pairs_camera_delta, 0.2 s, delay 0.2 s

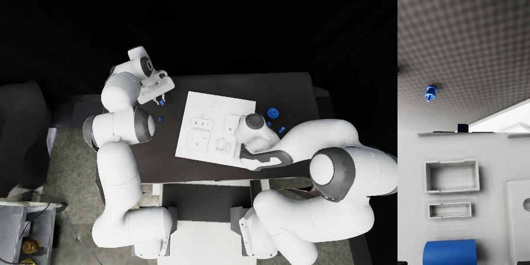R 194 46 1126, -5 31 95, 23 -92 31, 76. L -199 -163 1203, 33 78 52, 85 -49 19, 12. Camera 1173, 0 -32 -95

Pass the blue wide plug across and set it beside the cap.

R: position x=+18 y=+20 z=+0 rotation rx=-0.7 ry=+1.9 rz=-3.3 grip=+2 | L: position x=-37 y=+10 z=+38 rotation rx=-0.3 ry=+3.6 rz=+4.9 grip=-12
